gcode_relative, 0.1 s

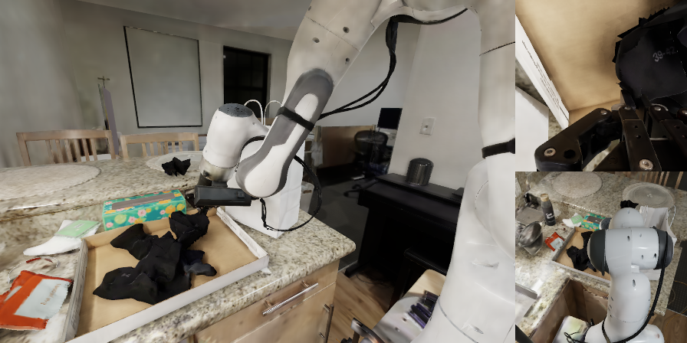R 571 216 89, 46 7 -89, 20 96 18, 9. Camera 21 425 401, 76 -57 -30, -59 -81 4

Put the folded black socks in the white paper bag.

G91 G1 X0.0 Y0.0 Z0.0 A0.0 B0.0 C0.0 S0.0
